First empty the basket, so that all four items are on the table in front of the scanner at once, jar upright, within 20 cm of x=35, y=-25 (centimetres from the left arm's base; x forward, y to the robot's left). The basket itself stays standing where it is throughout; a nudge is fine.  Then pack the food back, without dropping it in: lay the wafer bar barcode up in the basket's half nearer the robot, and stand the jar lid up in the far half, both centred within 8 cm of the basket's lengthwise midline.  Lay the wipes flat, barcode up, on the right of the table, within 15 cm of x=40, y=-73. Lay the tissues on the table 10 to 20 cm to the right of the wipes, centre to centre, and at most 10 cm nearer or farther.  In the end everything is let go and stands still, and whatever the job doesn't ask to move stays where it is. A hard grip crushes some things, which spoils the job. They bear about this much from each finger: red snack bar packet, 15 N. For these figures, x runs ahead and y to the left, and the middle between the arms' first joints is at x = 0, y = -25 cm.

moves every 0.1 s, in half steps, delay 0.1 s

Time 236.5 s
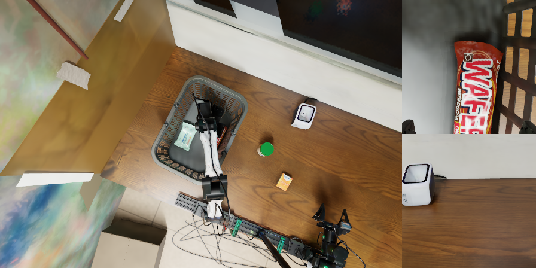C583 R650801206526510596596504474097 L521816299530594512588477458057

L511528495497506499500
L510528494497506499500
L510528494495506498500
L510524494495506498500
L507518495497506497500
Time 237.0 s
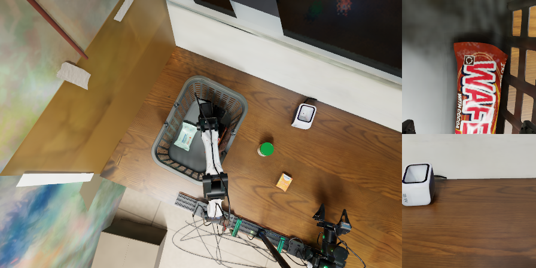C583 R650801206526510596596504474097 L522820298529595510588478457057

L507510495
L507508495
L507508495
L507508495
L507506497
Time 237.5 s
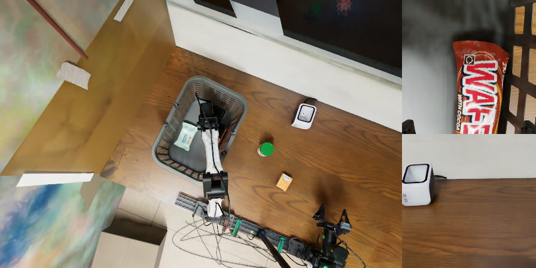C583 R650801206526510596596504474097 L522821298529595509587478456057

L506502500
L506502500
L506502500
L504500500
hold
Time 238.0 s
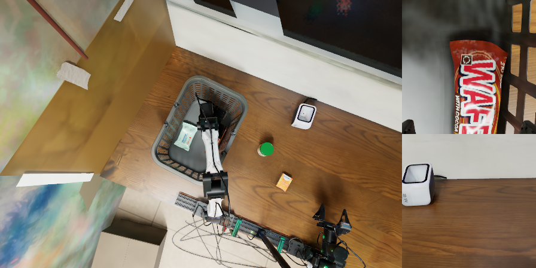C583 R650801206526510596596504474097 L523822298530595509586477455057

hold
hold
hold
hold
L501508493
L503518486499498498500
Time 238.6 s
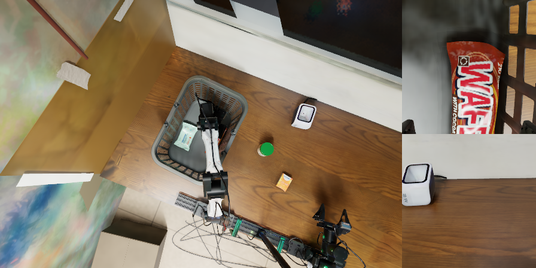C583 R650801206526510596596504474097 L523822298531595509586477455057

L507532469
L512534461498496496500
L510534466
L508522482506496498500
L504506494506496500500
